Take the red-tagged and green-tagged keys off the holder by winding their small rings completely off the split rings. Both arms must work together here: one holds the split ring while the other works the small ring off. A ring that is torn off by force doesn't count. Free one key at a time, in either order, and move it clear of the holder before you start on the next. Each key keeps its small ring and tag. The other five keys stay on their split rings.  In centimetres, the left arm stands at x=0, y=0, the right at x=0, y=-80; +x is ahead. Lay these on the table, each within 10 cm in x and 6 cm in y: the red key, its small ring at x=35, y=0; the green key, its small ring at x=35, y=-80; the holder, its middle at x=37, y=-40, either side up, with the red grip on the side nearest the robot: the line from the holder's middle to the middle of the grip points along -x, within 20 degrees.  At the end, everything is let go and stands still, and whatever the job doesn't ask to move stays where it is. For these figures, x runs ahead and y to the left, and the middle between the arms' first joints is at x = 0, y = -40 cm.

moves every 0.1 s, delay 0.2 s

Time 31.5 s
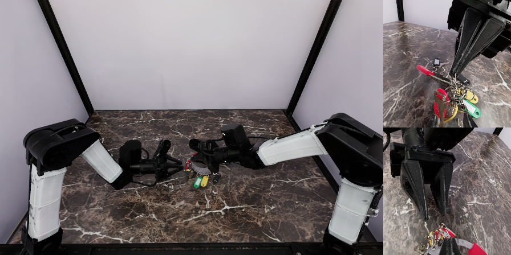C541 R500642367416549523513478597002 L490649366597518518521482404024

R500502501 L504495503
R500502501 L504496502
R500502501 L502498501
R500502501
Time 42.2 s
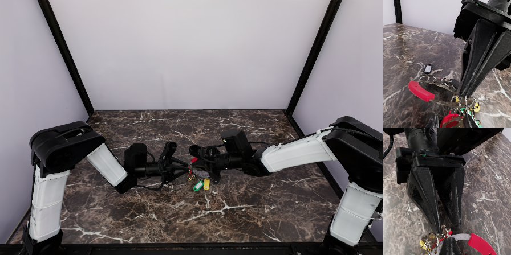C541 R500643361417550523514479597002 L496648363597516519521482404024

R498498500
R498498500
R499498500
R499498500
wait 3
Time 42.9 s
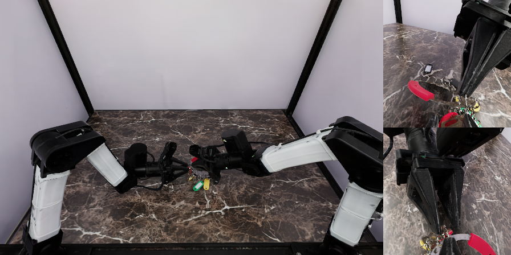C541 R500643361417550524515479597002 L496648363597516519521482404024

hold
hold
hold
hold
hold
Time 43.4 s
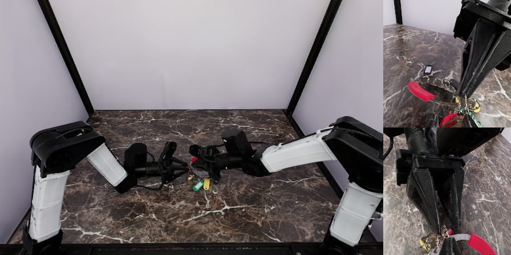C541 R500643361416550524514479597002 L496647363597516519521482404024

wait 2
L500500498501500500500
L500500495502500501500
L501500494503500501500
L502501493504500501500
L502501494505501501500
L502501496506501502500
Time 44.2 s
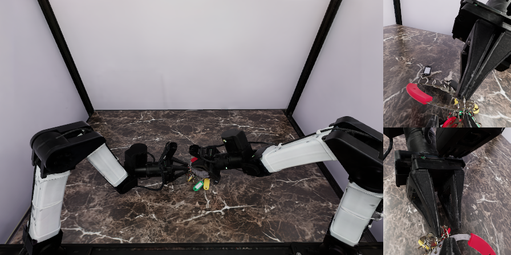C541 R500643361416550523514479597002 L497647363597515519521483404024

L502503498506501502500
L503503500507500502500
L502503501505500502500
L502502502505500502500
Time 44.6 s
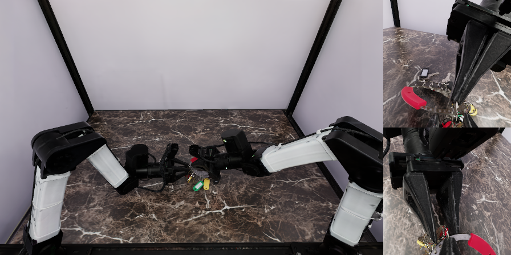C541 R500643361416550523514479597002 L498647362597515518520486403024

L500501502504500501500
L500501502503500501500
L500502502
L500501502
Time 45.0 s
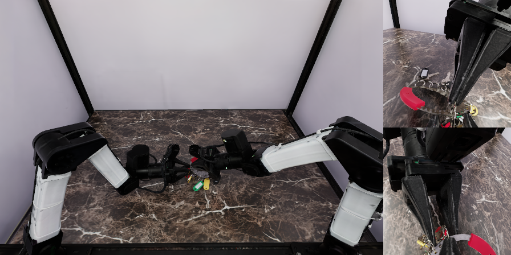C541 R500643361416549523514479597002 L499647361597515518520488403024

L500501502
hold
hold
hold
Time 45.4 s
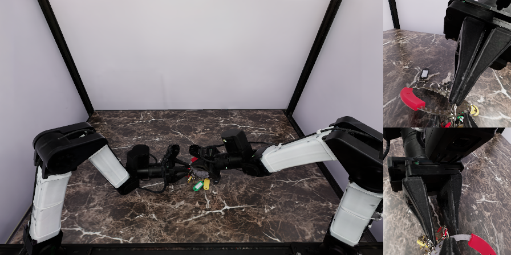C541 R500642361416549523514479597002 L499647362597515518520490402024

L499502500
L499502500
L499502500
L499503500
L500504500
L500505500
L500506500
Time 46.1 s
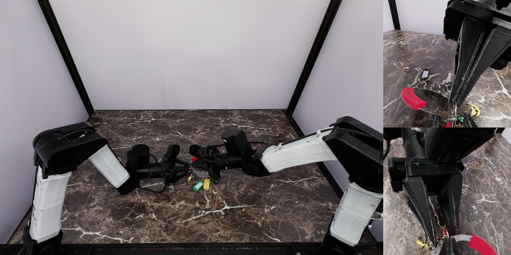C541 R500642361416549523514479597002 L499647362597515518520491402024

L500504500
L500502500
hold
hold
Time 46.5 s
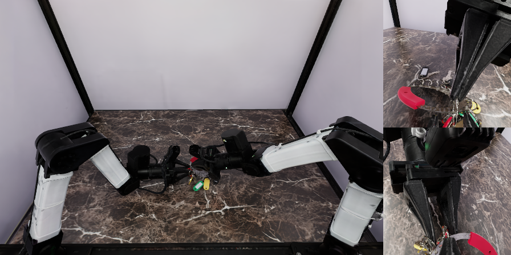C541 R500643361416550523514479597002 L499649362597516518520490403024

L501498500
L501498500
L501498500
L501498500
L500497500
L500497500
L500498500
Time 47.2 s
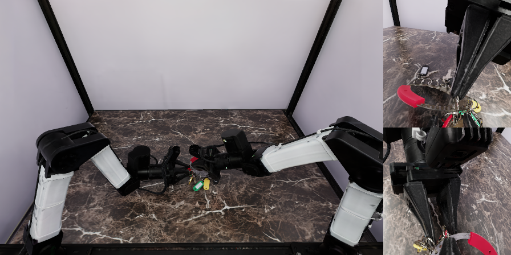C541 R500643361416550523514479597002 L499650362597516518520490403024

hold
hold
hold
hold
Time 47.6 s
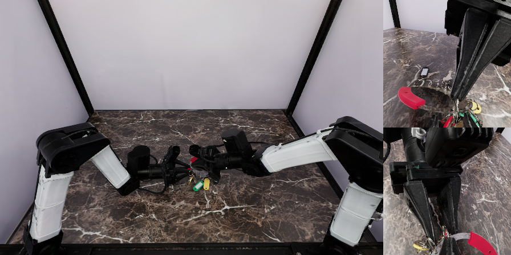C541 R500643361416550523514479597002 L499649362597516519520491403024

hold
L501500500500496500500
L501500500500492500500
L501501500500488500500
L500502499499486500500
L498502500499489501500
L497501501499492500500
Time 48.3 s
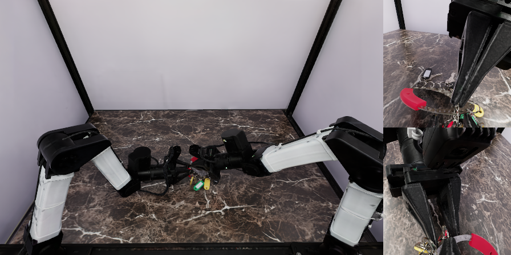C541 R500643361416550523514479597002 L500649362596515525527492404024

L496500502499495500500
L496499500499496500500
L496500498
L496500497
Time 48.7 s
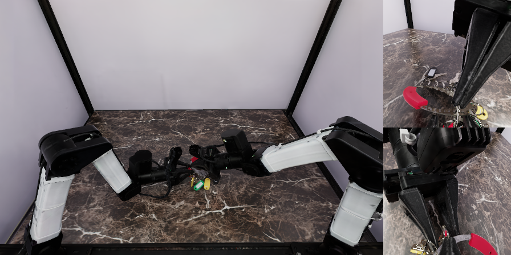C541 R500642361416550523514479597002 L500649363594515530532492406024

L497499497
L499497498
L500495499
L501494499
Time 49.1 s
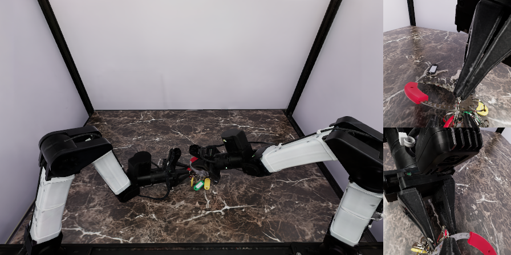C541 R500642361416550523514479597002 L499650362593517532534491406024

L501494500
L501495500
L500497500
hold
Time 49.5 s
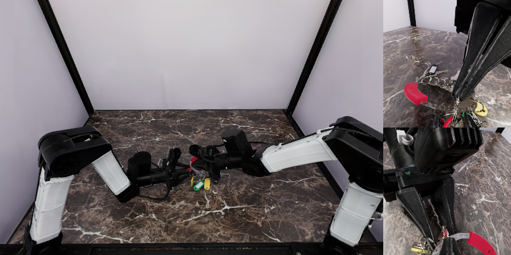C541 R500642361416550523514479597002 L499650362593516533534491406024

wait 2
L500500500500501500495
L500500500500501500495
L500500500500501500495
L500500500500501500495
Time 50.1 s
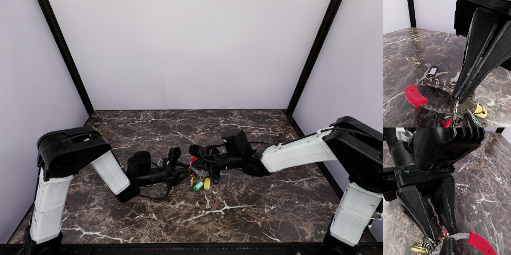C541 R500642361416550523514479597002 L499649362593516533534491406021

L500500500500500500495
L500500500500500500495
L500500500500501500509
hold
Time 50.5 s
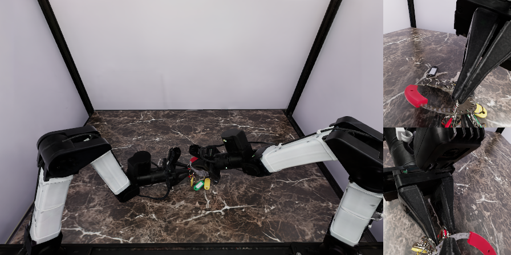C541 R500642361416550523514479597002 L499649362593516533534491406019

hold
hold
hold
L500500499504504502500
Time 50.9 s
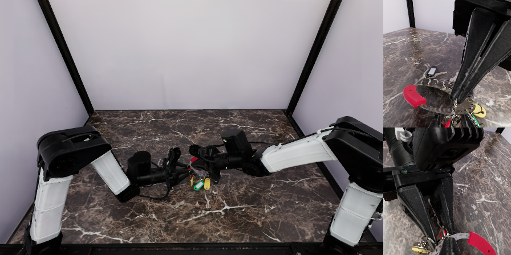C541 R500642361416549523514479597002 L499649362593516532533491406019

L498500500509507505500
L497499500513511507500
L496499501516513509500
L497499501518514510500
L498500500518514510500
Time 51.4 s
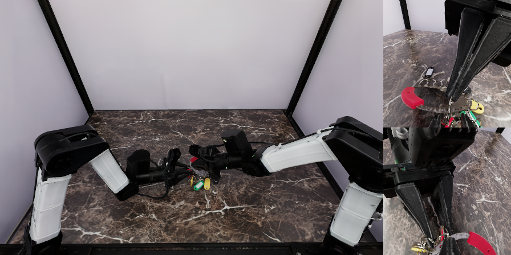C541 R500642361416549523514479597002 L499649361595517527528498404019

L499502499521511509500
L499503500523508508500
L500503501525505507500
L500502502526503506500
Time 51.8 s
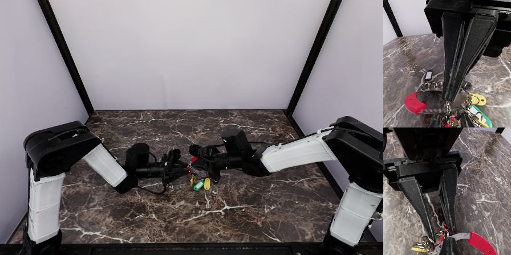C541 R500642361416549523514479597002 L498647361596520519515518403019

L500500503527502506500
L499500504527502505500
L498499505528500505500
L498499506528500505500
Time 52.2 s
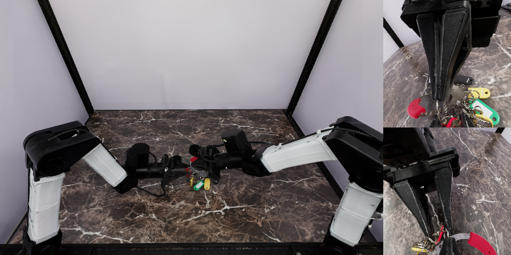C541 R500642361416549523514479597002 L498647361596520518510538408019

L498499505529499505500
L497499505529499505500
L497499504522498503500
L498500503515498502500
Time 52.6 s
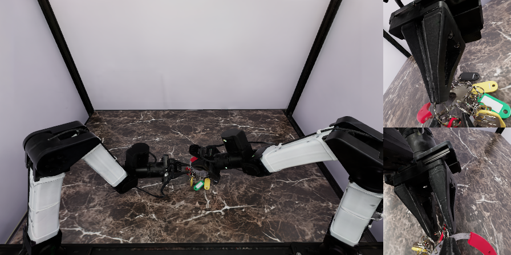C541 R500642361416549523514478597002 L497647362596519520506559419019

L499501502508498502500
L499502502505498502500
L499503501503498502500
L499503501502498501500
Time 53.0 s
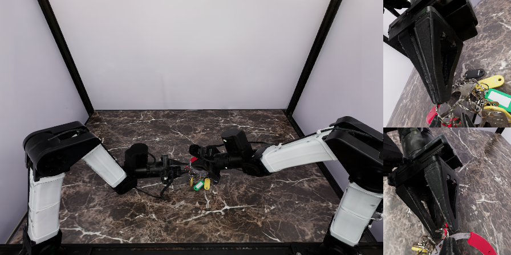C541 R500642361416549523514478597002 L497646363596517522504569428019

L499503501
L500502500
hold
hold
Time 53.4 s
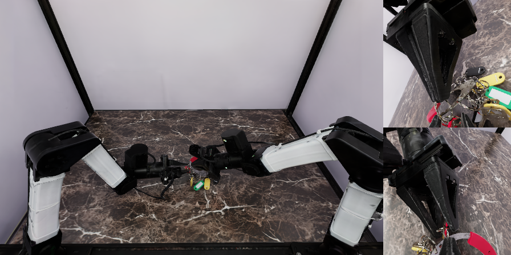C541 R500642361416549523514478597002 L497646363595518524504571429019

hold
hold
hold
L499502499
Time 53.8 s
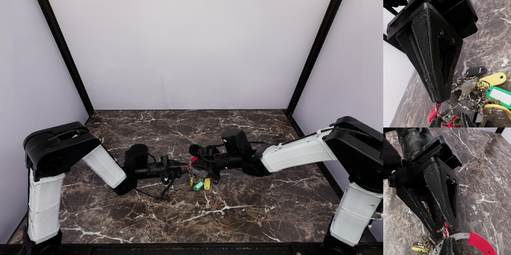C541 R500642361416549523514478597002 L497646363595518525505571430019

L499502499
L498502498
L498501498
L499501498
hold
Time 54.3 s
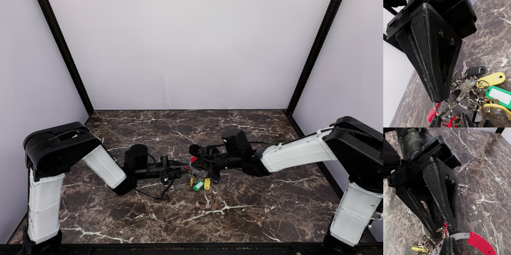C541 R500642361416549523514479597002 L497646363595518525505571430019

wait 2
L499501499492499499500
L499501499484497497500
L499501499477496495500
L499501499472495494500
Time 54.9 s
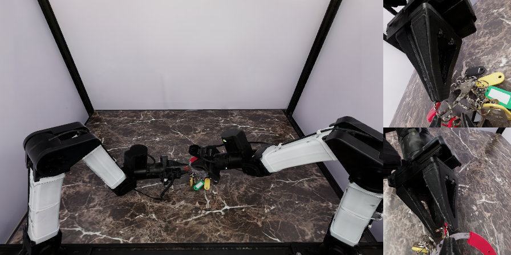C541 R500642360416549523514479597002 L497646362595517525506570429019

L500500500470495493500
L500500500469495493500
L500500500469494493500
L500500500469494493500
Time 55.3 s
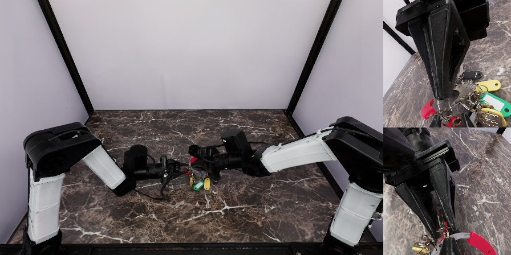C541 R500642360416549523514479597002 L496647362595518525513550414019

L500500501469494493500
L499499501468494493500
L499499502476495494500
L499499503483496496500
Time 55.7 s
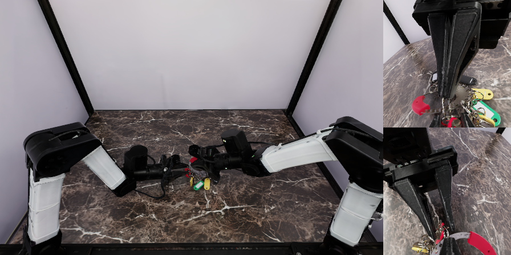C541 R500642360416549523514478597002 L497647361595518524518528406019

L499499503490497498500
L498500503494498499500
L498500504496498499500
L498500504496498500500
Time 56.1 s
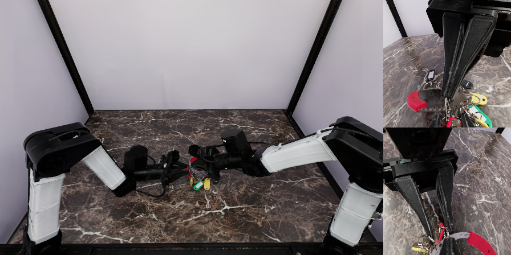C541 R500642360416549524514478597002 L497647361595518524521514403019

L499500503497498500500
L499500502
hold
L499500502
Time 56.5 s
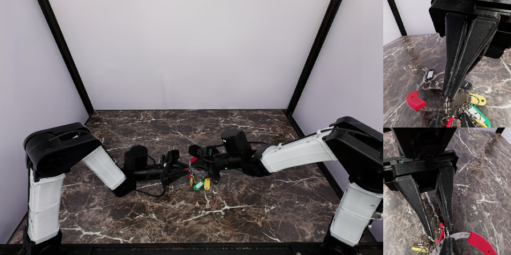C541 R500642360416549524514478597002 L497647361595518524522511403019

hold
L500499505
L499500508
L499500512
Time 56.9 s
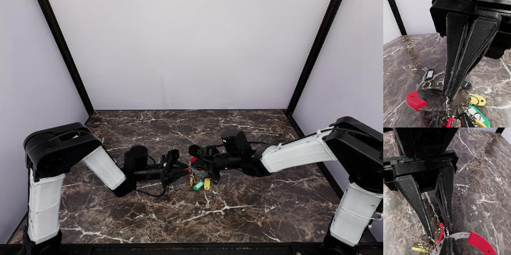C541 R500642360416549524514478597002 L497647361595518524522510403019

L499499515
L499500515
L499500517
L498500520
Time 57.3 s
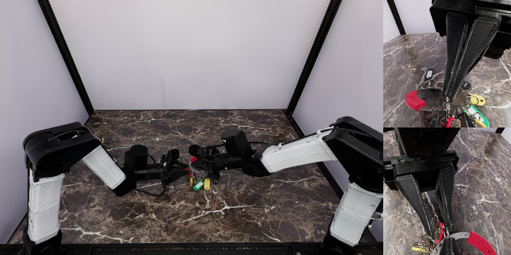C541 R500642361416549524515478597002 L497647361596519522521509403019

L497500521
R500501499500503500499 L497500520502493500500
R500502497500508500499 L497501518502489500500
R500502496499512500499 L497501518502484500500
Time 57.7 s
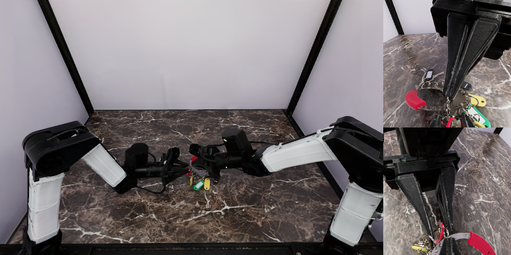C541 R500642361416549525515478596002 L497647362596519521519508402019

R500502494499515500499 L497501517502481500500
R501502491499515500499 L497501514503479500500
R501500491500515501499 L496499516503478500500
R501498493500511501499 L495496516504482499500
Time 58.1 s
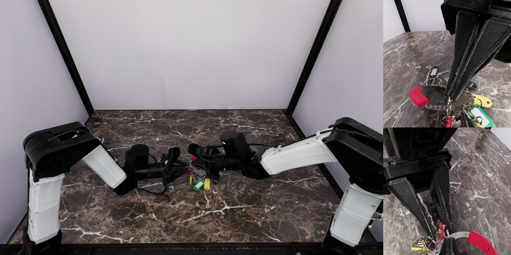C541 R500643362420550533525477594002 L497648363594520528527508404019

R504498500501510501499 L495493515504487498500
R504497501501507501499 L494492515504490498500
R504497500501505501499 L495493514504492498500
R503498498500503501499 L496493511504494498500
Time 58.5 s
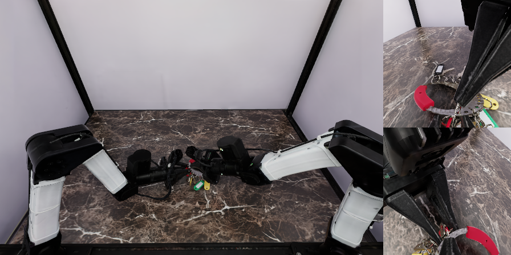C541 R499643360423550539532478592002 L497649364590522538537509408019

R503498497 L496493510504494498500
R502499496 L497494509503495498500
R501501495 L496497508502496499500
R500503495 L496499507501496500500
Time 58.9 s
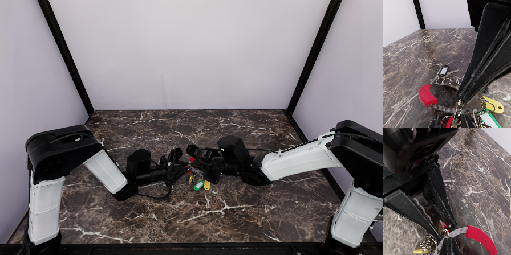C541 R500642361424549542536477591002 L497647365589520541540510409019

R500504495 L496501507501497501500
R499504495 L496502506500497501500
R500505495 L496502506500497501500
R500504495 L497502506500497501500
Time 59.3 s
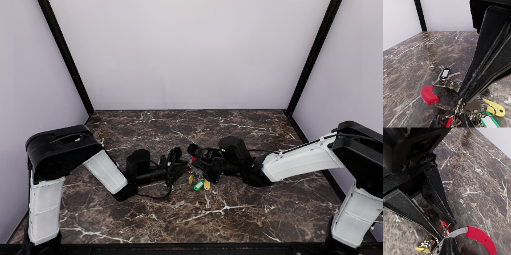C541 R500641361424548544537477590002 L497647365589518542540511409019

R500504495 L497502506
R500504496 L497502506
R500504496 L497502505
R500504496 L497502505
R500504496 L497502505
R500504496 L497502505
R500504496 L497502505
R500504496 L497502505
R500504496 L497502505
R500504497499494499499 L498502502504502502500
R500504497499489499499 L498502499508507503500
R499504498499485499499 L499502496511512505500
R499504498499482499499 L500502493513517505500
R499504499499481498499 L501503490513520506500
R499504502500481498499 L502504489513521506500
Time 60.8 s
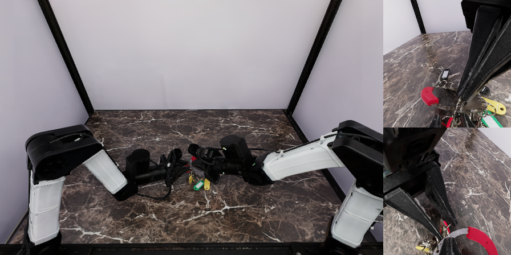C541 R500641361421548538531478593002 L497646364591517538535518408019

R499505503500486498499 L502505491516520507500
R498507503499490498499 L501507490519519508500
R499508502499494497499 L501509489521518508500
R499508503499495497499 L501509490523518508500
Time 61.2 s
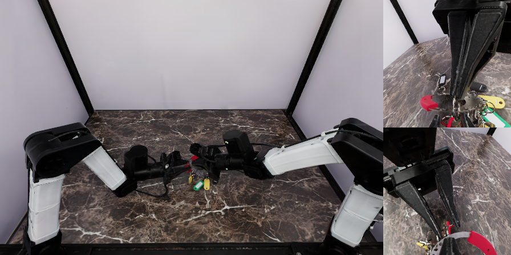C541 R500640360416547528520478595002 L497644364594515530524532408019

R500507505499497498499 L502508491524518508500
R500507506499497498499 L502509491524518508500
R500507505 L503509490524518508500
R501506503 L503509488524519507500
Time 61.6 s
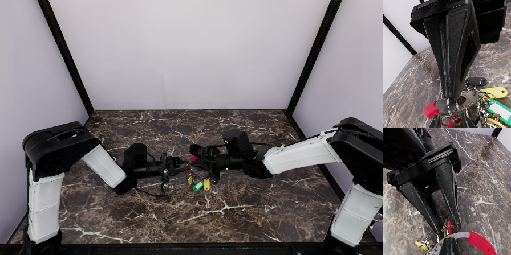C541 R500641360416547525516478596002 L497644364596515525513553416019

R502505502 L504508487517517506500
R502503502 L504507487510515503500
R502503502 L504506488504512502500
R501502502 L504506488501511501500
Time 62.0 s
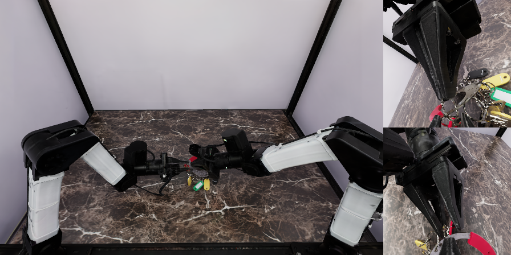C541 R500641360415548522513478597002 L496645364596517521503570429019

R501502502 L504506488500510501500
R502502503 L504505488499510501500
R501502503 L504505488498510500500
R501501502 L504504489498509500500
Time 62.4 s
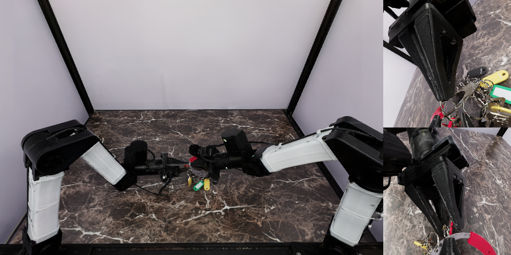C541 R500642360415548522513478597002 L497645364597517519501573432019

L503503489498507500500
R500498503 L502501489498506500500
R500497503 L502500490499505499500
R500497504 L502500491499504499500
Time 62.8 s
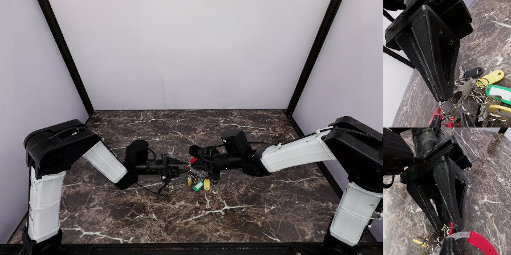C541 R500643360416550521513479597002 L497646363597518516498573431019

R500497504 L502500493499503499500
R500497504502502500499 L502500493
R500497504 L502500493
R500497504 L501500494
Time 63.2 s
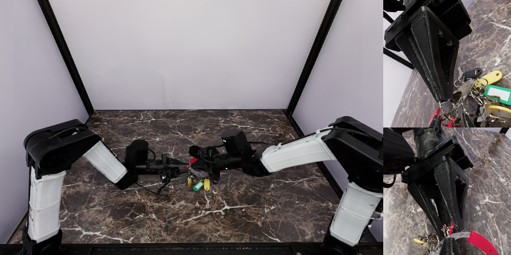C541 R500643359416550521512480597002 L497646363597518514497572431019

R501497505502502501499 L501499494
R500497505502502501499 L501499495
R500496504502502501499 L501499495
R499497503 L501499495
R500497503 L501500495
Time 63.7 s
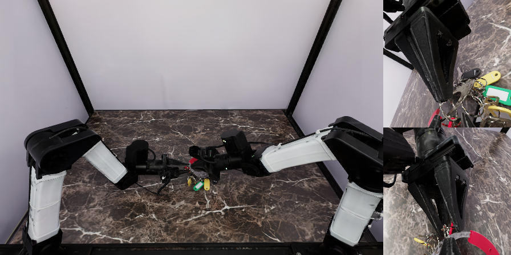C541 R500643359416550520512480597002 L497646363597518514496572431019

R500496503 L501500496
R500496503 L500501497
R500497502 L500501498
R500497502
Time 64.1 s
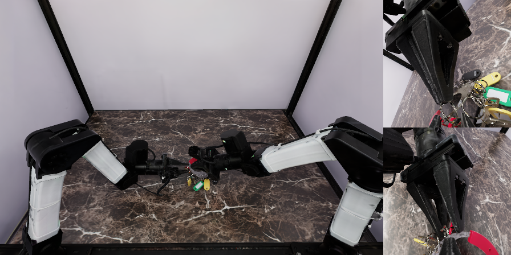C541 R500643359416550521512479597002 L497646362598517513497573431019

R500498501
hold
hold
hold
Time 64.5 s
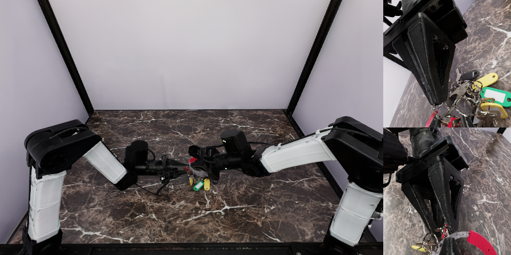C541 R500643360416550523513478597002 L497646362598517512496572431019

L499500501
L498500501
L497500501
L497500501
L498500500
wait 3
